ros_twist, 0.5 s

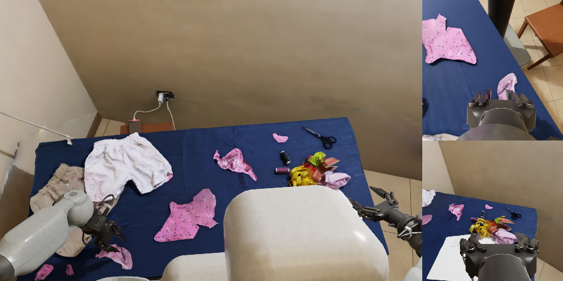R 294 -444 187, 75 33 -58, 37 -93 -4, 89. L 212 370 45, -23 -26 -94, -88 46 9, 39. Camera -8 54 1264, 44 -2 -90, -7 -100 -1

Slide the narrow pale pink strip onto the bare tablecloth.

right_twist: {linear: {x: 0.000, y: 0.000, z: 0.000}, angular: {x: 0.00, y: 0.00, z: 0.00}}
right_gripper: {position: 0.089}
left_twist: {linear: {x: -0.013, y: 0.007, z: -0.014}, angular: {x: 0.00, y: 0.00, z: 0.00}}
left_gripper: {position: 0.038}
